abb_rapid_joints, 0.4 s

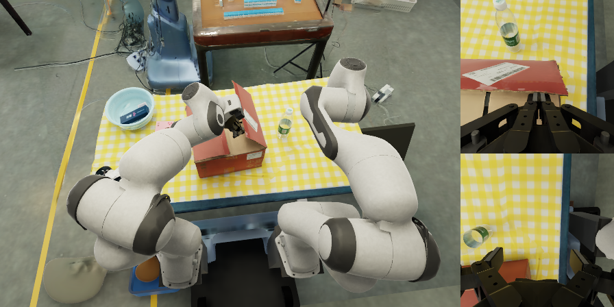R joints -5 -39 -7 -147 -5 107 37, 329 -334 345, -3 0 -100, -100 2 3, 85. L joints -21 -20 -8 -146 -43 139 38, 394 -41 295, 8 -51 -86, -99 -15 -1, 1. Camera -194 36 1192, 48 -2 -88, -8 -100 -1
T_ROB_R: MoveAbsJ [-5.5,-39.0,-7.1,-146.8,-5.0,106.7,36.8], vmax, fine, tool0;
T_ROB_R: g_MoveTo 85.0;
T_ROB_L: MoveAbsJ [-21.4,-20.0,-7.8,-146.5,-43.1,139.3,37.8], vmax, fine, tool0;
T_ROB_L: g_MoveTo 1.5;

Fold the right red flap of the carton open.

T_ROB_L: MoveAbsJ [-20.0,-9.8,-14.7,-130.6,-26.4,133.8,18.7], vmax, fine, tool0;
T_ROB_L: g_MoveTo 0.1;
